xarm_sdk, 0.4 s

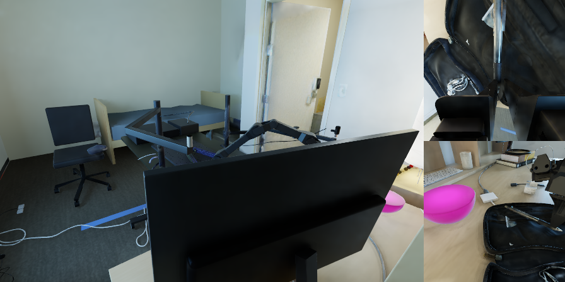R 405 353 52, 8 38 -92, -20 -90 -39, 8. Camera 876 -667 603, -76 55 -33, 59 81 0
arm.set_servo_cartesian([404.9, 353.1, 52.0, -156.9, 0.2, -12.5])
arm.set_gripper_position(81)

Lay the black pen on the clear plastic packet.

arm.set_servo_cartesian([410.8, 356.4, 29.3, -156.5, 0.0, -12.3])
arm.set_gripper_position(40)
